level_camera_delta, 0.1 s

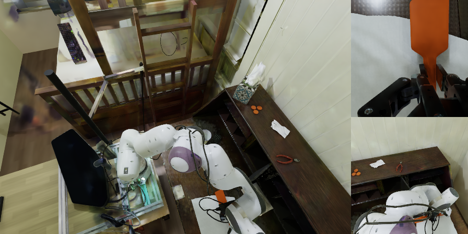R 300 1139 46, -10 93 36, 96 0 27, 20. Camera 1182, 0 85 52, 100 0 0

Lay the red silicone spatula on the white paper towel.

R510522485496500500481
